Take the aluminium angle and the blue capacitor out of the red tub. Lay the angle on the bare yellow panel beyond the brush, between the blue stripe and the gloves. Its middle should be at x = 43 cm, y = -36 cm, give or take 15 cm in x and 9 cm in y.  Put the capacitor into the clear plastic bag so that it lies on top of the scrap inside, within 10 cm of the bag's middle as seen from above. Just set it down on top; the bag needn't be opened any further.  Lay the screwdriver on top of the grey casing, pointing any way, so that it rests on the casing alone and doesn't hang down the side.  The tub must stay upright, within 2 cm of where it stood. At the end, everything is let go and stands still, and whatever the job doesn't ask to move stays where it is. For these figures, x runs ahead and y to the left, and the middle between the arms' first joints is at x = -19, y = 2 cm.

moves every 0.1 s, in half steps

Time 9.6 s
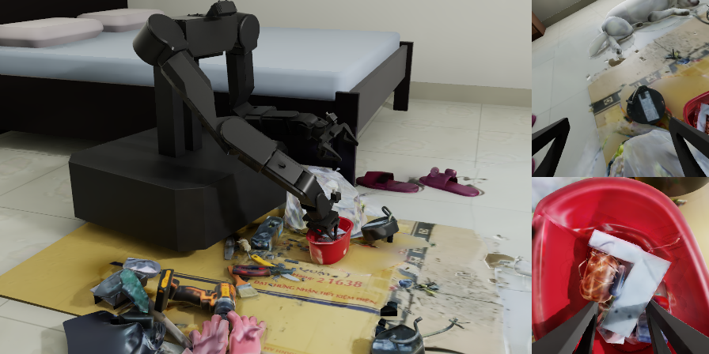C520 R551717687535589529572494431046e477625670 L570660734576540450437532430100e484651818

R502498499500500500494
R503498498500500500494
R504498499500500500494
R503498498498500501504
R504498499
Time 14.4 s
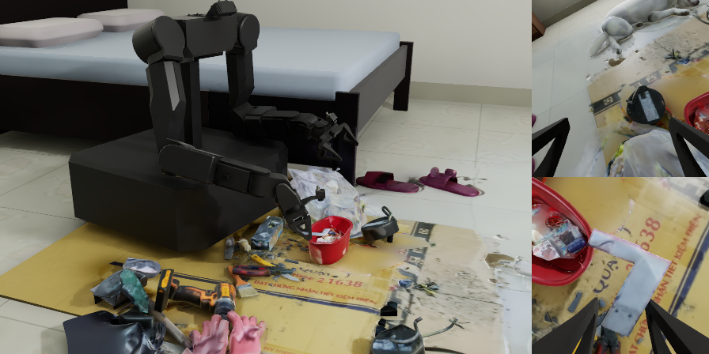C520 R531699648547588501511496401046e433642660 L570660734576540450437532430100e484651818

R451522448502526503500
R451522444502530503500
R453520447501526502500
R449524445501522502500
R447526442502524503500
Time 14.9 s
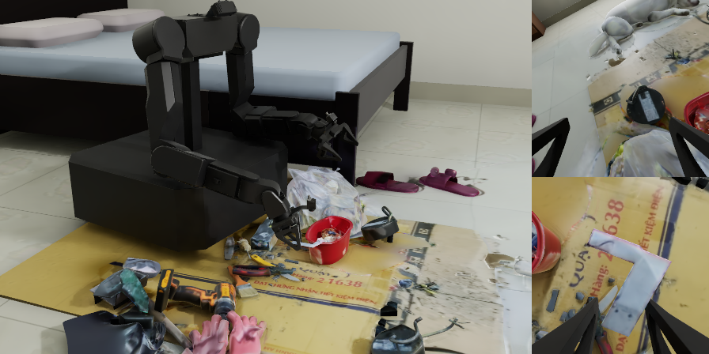C520 R524700636547588492490497401046e427643660 L570660734576540450437532430100e484651818

R443528432502526506500
R452530453502518506500
R451536455503522505500
R448538450503528505500
R445540450503526505500
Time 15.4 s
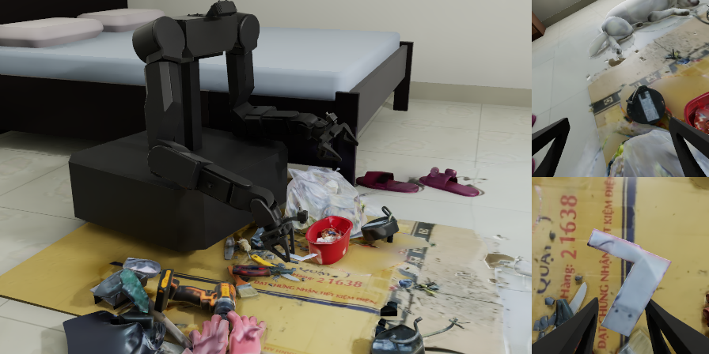C520 R517703622545588483470498405046e425643659 L570660734576540450437532430100e484651818

R446546452503530505500
R442552445503538505500
R449556455506542506500
R459556467506540506500
R476562485507534503500
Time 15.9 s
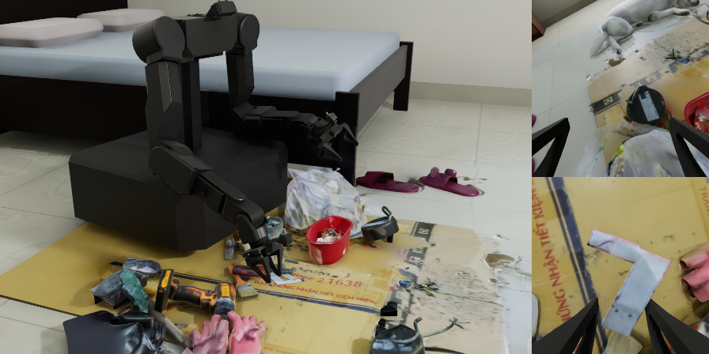C520 R506713609536588471440498420046e426643660 L570660734576540450437532430100e484651818

R487558487506526501500
R488544489504518502500
R486540493502514503500
R491538497504512502500
R495530503504508502500
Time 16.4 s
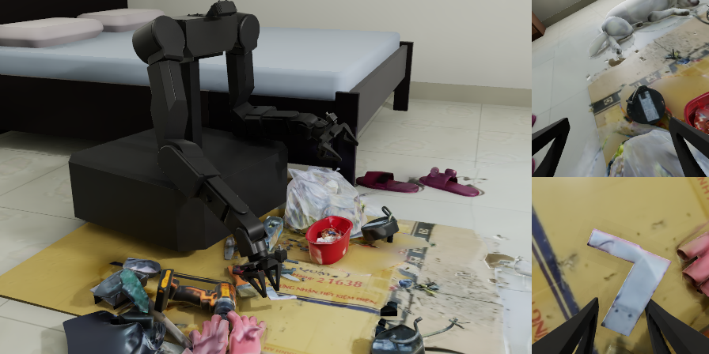C520 R504721605532589467430499429046e432642660 L570660734576540450437532430100e484651818

R497526502
R495526503
R493528504
R494520506
R497518507
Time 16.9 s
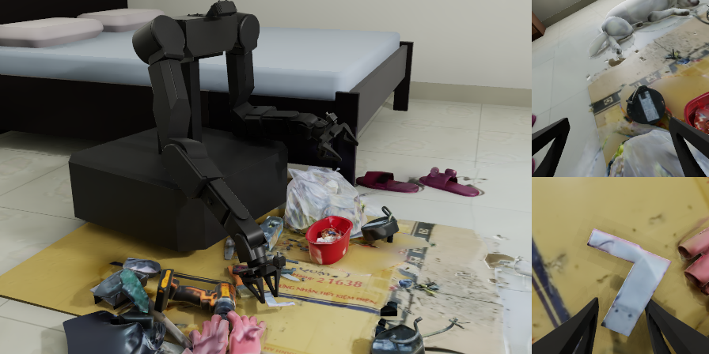C520 R503725604532589466428499430046e435641659 L570660734576540450437532430100e484651818

R501518504
R501522504
R500522507
R497518509
R496514512
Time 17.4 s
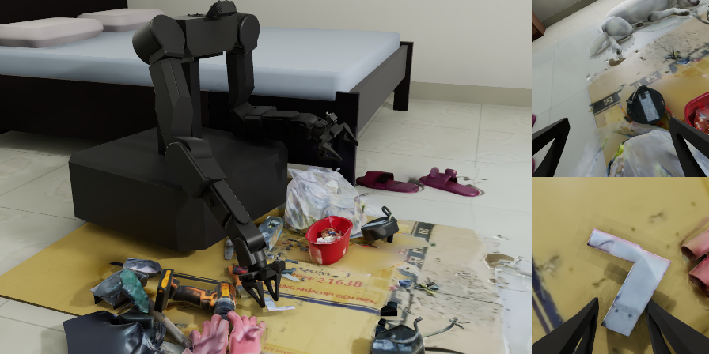C520 R503727603532589466428500431046e438639657 L570660734576540450437532430100e484651818

R499508510
R501506509
R501506509
R500506507
R499504506
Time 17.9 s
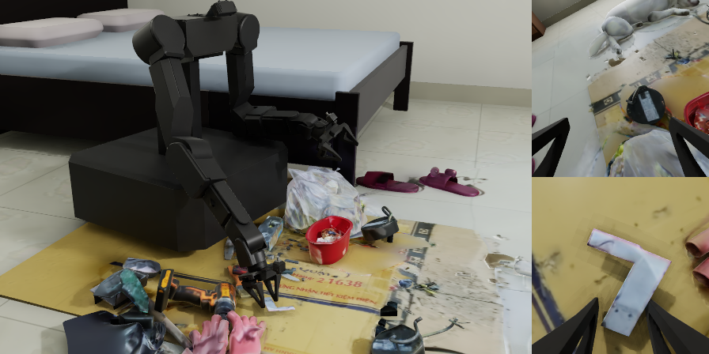C520 R503728604532589467428500431046e438639657 L570660734576540450437532430100e484651818

hold
hold
hold
R500500500501500502515
R498500501501500502515
R502500499500500500510
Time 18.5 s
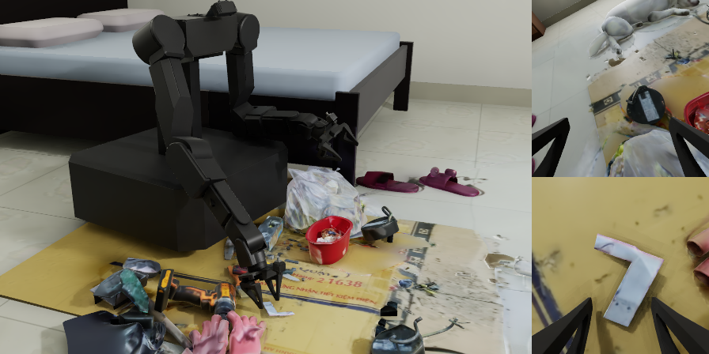C520 R503728604531589467428500430059e438639657 L570660734576540450437532430100e484651818

hold
hold
hold
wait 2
R496484505
R493470507
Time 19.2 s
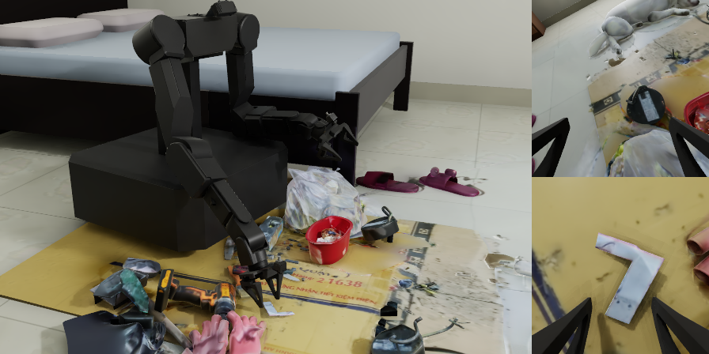C520 R504726605530590469428500430059e437640658 L570660734576540450437532430100e484651818

R492446510497498495500
R477440515
R477426515495502496500
R478416507494502494500
R484424501493502493500
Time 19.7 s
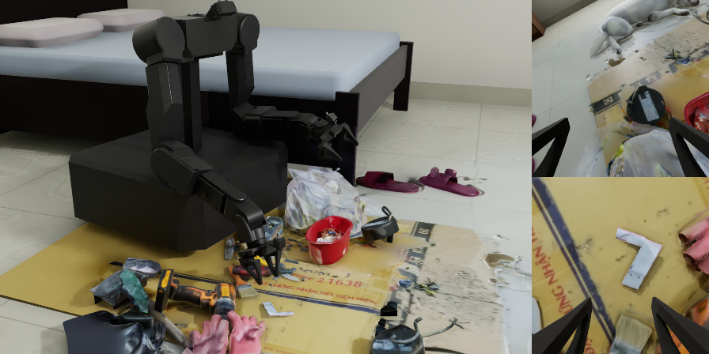C520 R503712612531590470429500429059e425646666 L570660734576540450437532430100e484651818

R481440496494502494500
R479470494
R478490488
R475502488
R475502488
R475504488
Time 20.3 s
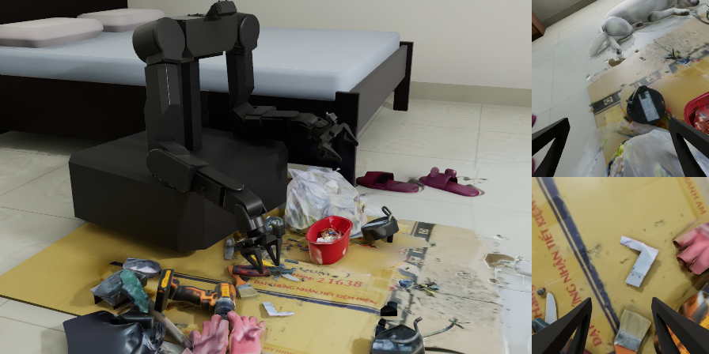C520 R503707613533589468430501429059e422647667 L570660734576540450437532430100e484651818

R475502488
R479504490
R491502497
hold
hold
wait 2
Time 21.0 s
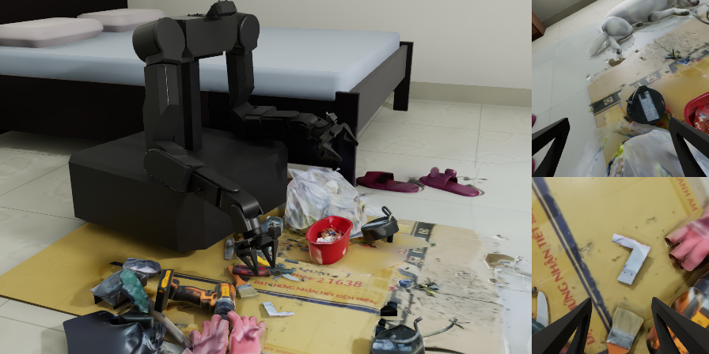C520 R500707612532589468429500430059e420647667 L570660734576540450437532430100e485651818

L503498498502500506460
L507496496502502511460
L515486490504504517460
L521484491507502522461
L525476491508502523477
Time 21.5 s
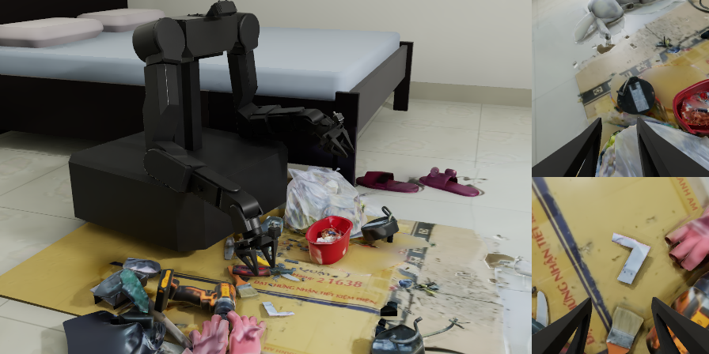C520 R500707612532589468429500430059e420647667 L571661732566556450430523433029e491651814

L523480487510504529491
L521490470509506528500
L521500455508504526500
L499528443508502523500
L476542432504502517500
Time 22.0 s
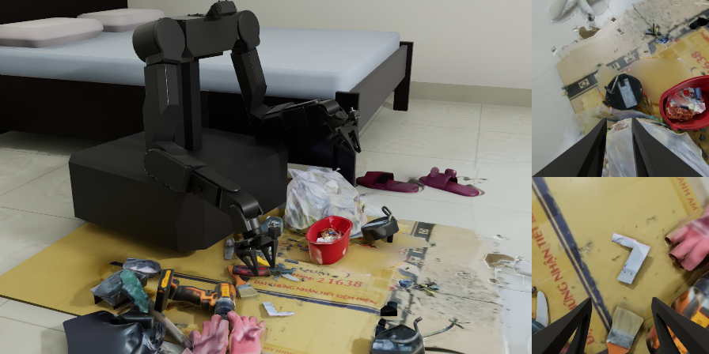C520 R500707612532589468429500430059e420647667 L574659723552571453424513436025e503650804

L460552426504504514500
L472544451505502511500
L475538454502502511500
L474538450504500509500
L460548436503504512500
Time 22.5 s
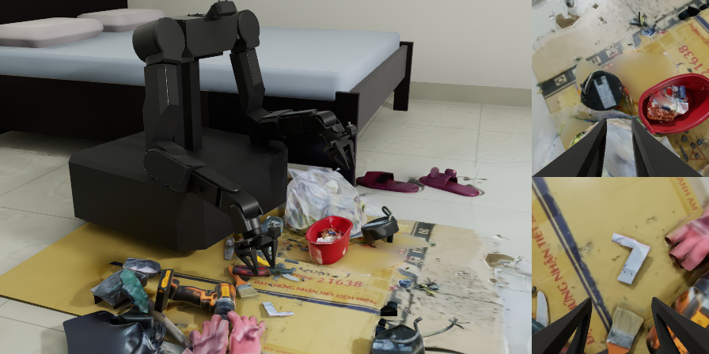C520 R500707612532589468429500430059e420647667 L567668710545577454423508437025e501652794

L466538448502504511500
L471538457504502509500
L470540451504500509500
L459546434503504512500
L463536448502504511500
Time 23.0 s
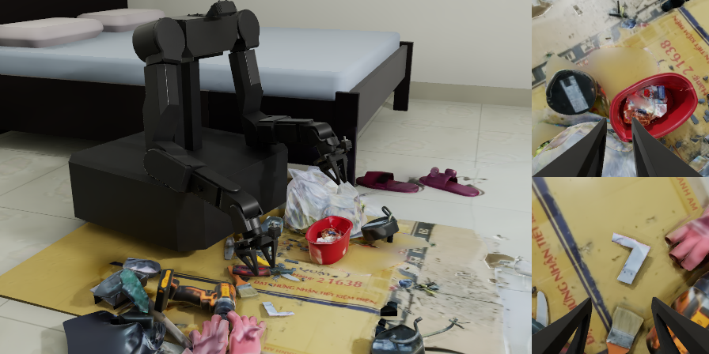C520 R500707612532589468429500430059e420647667 L560676698538581455421503439025e498652784

L471538457504502509500
L471544452506502508500e509494470
L459550438504504509500e511492462
L464538452503504508500
L466546463505502511500
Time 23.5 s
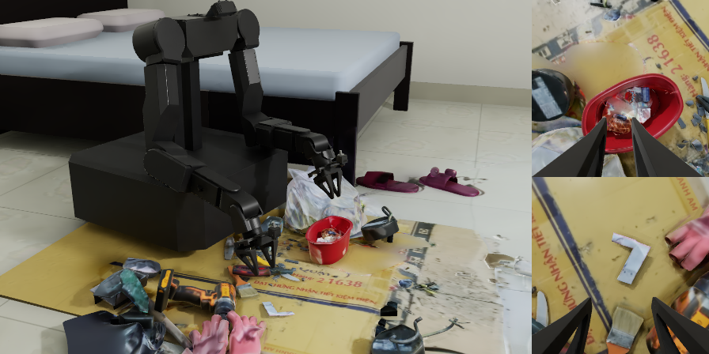C520 R500707612532589468429500430059e420647667 L554685688534583456421500439025e499651777

L465556458504502514500
L462564450505504516500e517488460
L470546465505504511500e521488477
L479554483507504507500
L483568489505502511500
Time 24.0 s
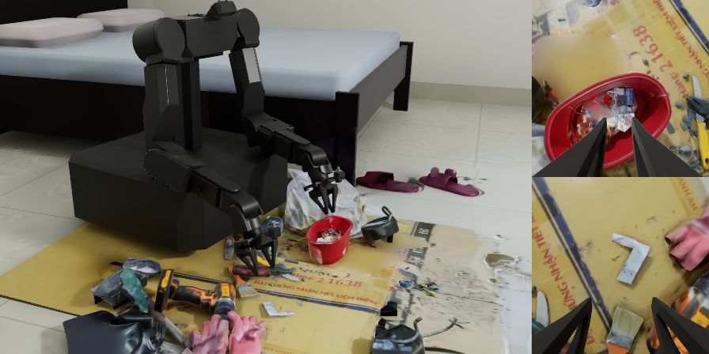C520 R500707612532589468429500430059e420647667 L550695681527586457420495440025e502650771

L479562494508502512500
L483552492506502508500
L492546484e522488483
L492536488e526488488
L496536498507502500500
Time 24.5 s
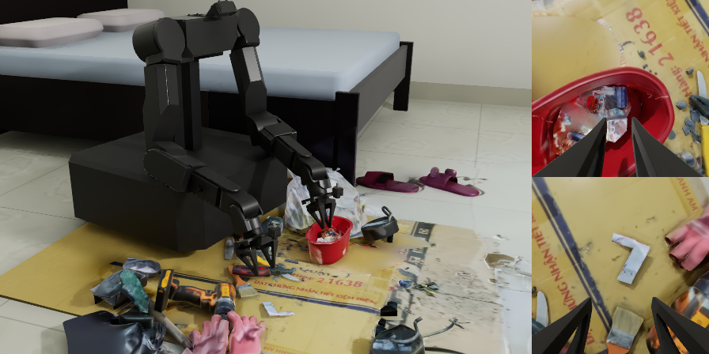C520 R500707612532589468429500430059e420647667 L547705677523588458420492441025e505647767

L499536498
L497540499
L493530497
L489522491e516490487
L491518489e518488488
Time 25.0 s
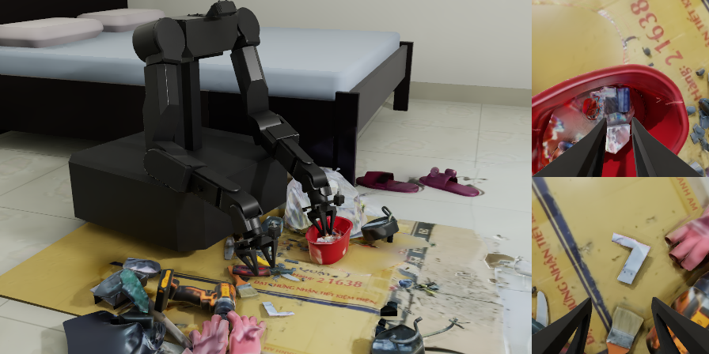C520 R500707612532589468429500430059e420647667 L547711676522588458421492440025e508646765

L499520496
L500522500
L497526502
L493520500
L491510497
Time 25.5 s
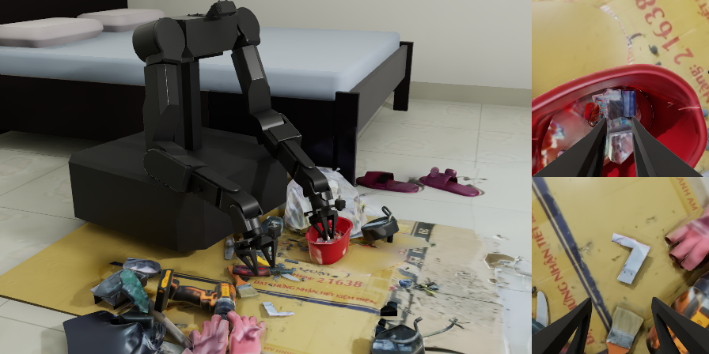C520 R500707612532589468429500430059e420647667 L549714677524589460421494440025e510644763

L490504492
L490502492
L491502494
L491502494
L492502496
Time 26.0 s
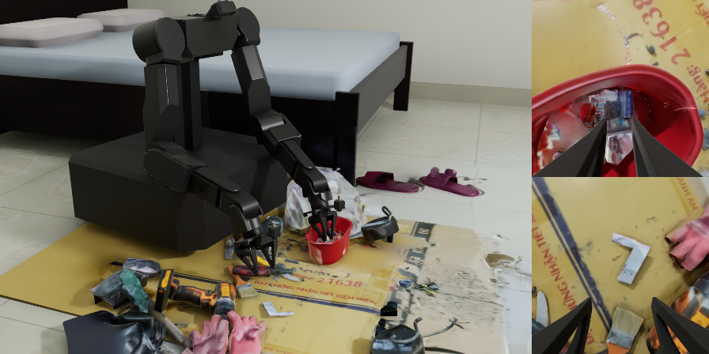C520 R500707612532589468429500430059e420647667 L548715676523589460420493440025e510644762

L496502498
hold
hold
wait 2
L502506492
L503514483500502500500
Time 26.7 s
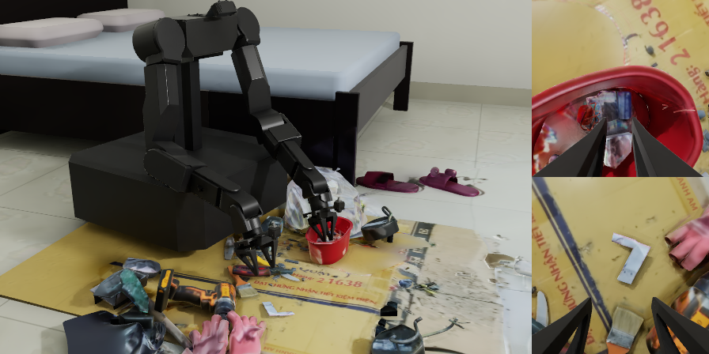C520 R500707612532589468429500430059e420647667 L548715675523588459420493440025e510643761

L502516482
L501516487
L499518496
L499518498501502502500
L499514498
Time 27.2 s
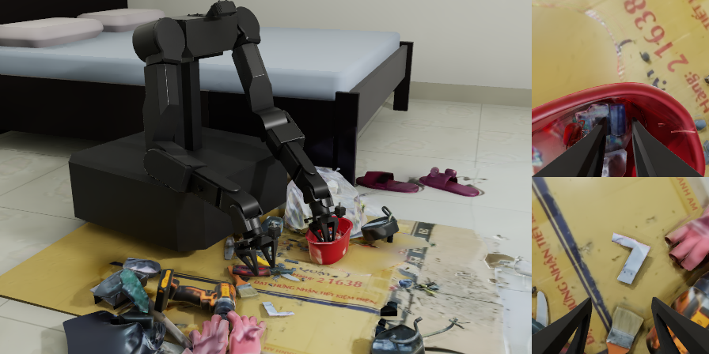C520 R500707612532589468429500430059e420647667 L549718671522588458419493442025e513639755

L503512501
L502510499e514484486
L499510498e516484485
L507508503505502497500
L506510506
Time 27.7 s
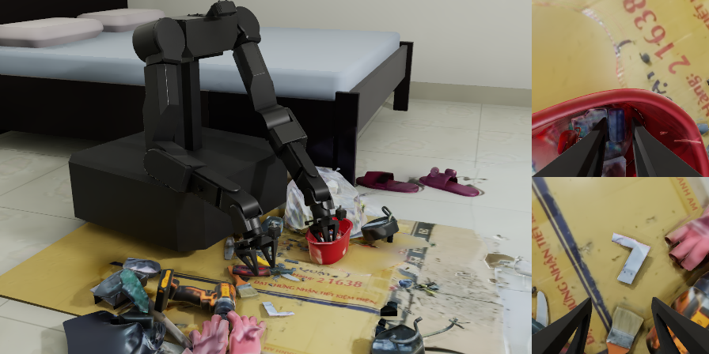C520 R500707612532589468429500430059e420647667 L549720670522588459419493442025e516636751

L501510502
L499510498
L500508500
L501508502
L500508500
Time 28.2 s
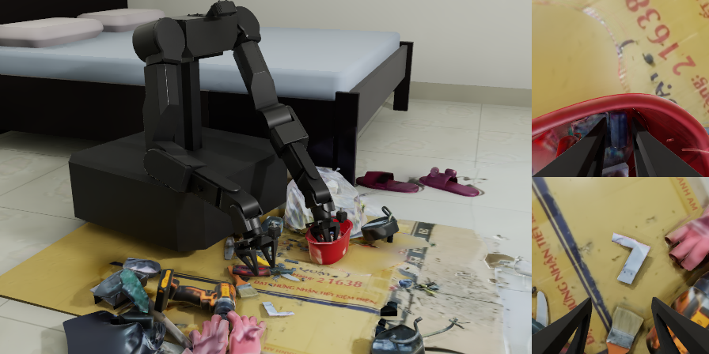C520 R500707612532589468429500430059e420647667 L550721670522588459419493442025e517634748

L500508500
L500506500
L499506503
L498504504
hold
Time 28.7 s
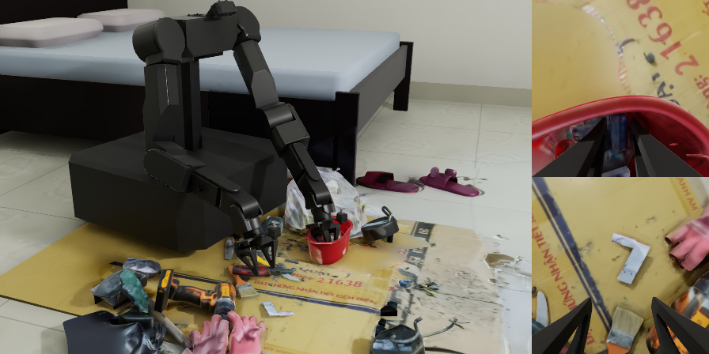C520 R500707612532589468429500430059e420647667 L550722670522589459419494442025e517632746

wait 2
L498502501
L498504501
L498504501
L495506503
L495506503
L497504502
L497506502
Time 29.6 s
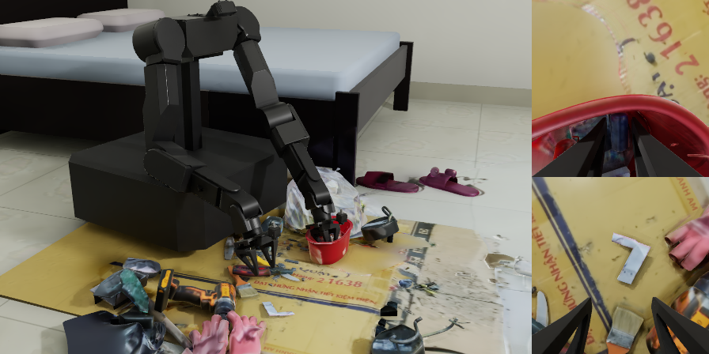C520 R500707612532589468429500430059e420647667 L550723670522588459419493442025e517632746

L497504502
hold
L502498496
hold
hold
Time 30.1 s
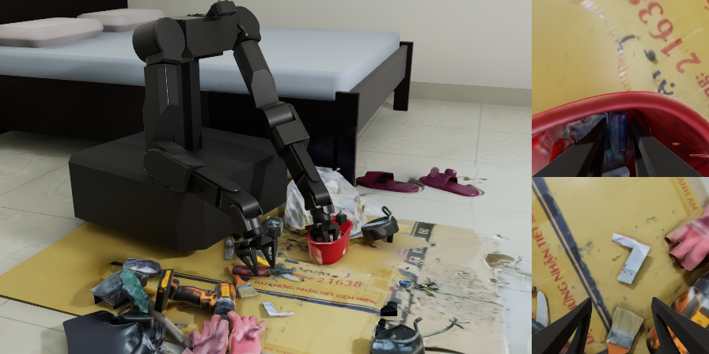C520 R500707612532589468429500430059e420647667 L550723670522589459419493442025e517631745

hold
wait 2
L500500500500500500495
L500500500500500500495
L500498500500500500490
L500498500500500500490
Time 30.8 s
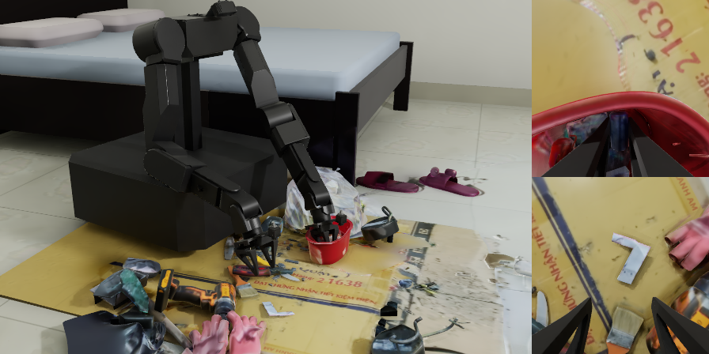C520 R500707612532589468429500430059e420647667 L550723670522589460419493442018e517631745

L500500500499500498491
L503498501499500498492
L503500501500500500495
L499502503500500500505
L500506507
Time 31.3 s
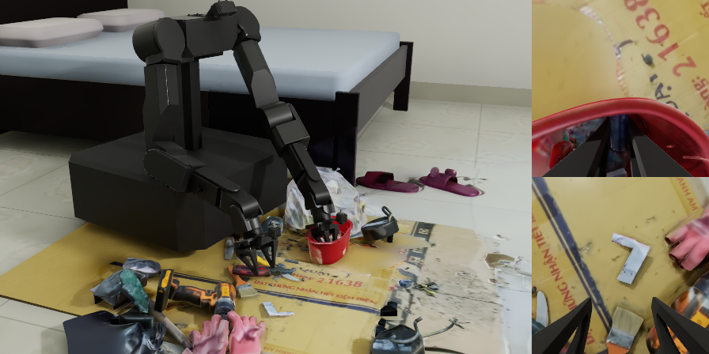C520 R500707612532589468429500430059e420647667 L550722669522588459419493442017e517632745

L501504504
L498504504
L501502504
L499498503
L497492502
L501486502
L508482502
L512476499
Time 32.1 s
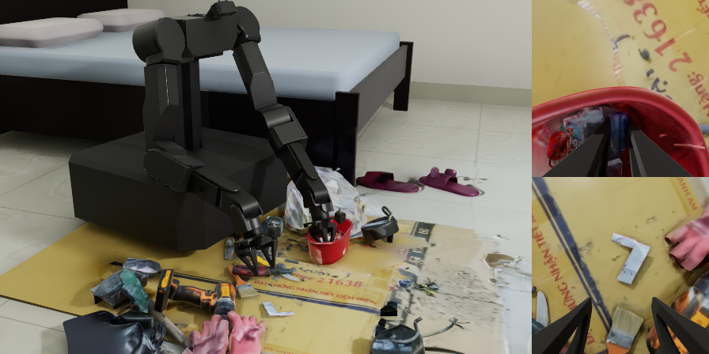C520 R500707612532589468429500430059e420647667 L548721670520589460420492441017e516635750

L509474496
L508468497
L506462501
L506434501497502495500
L507408500497502495500e508518555
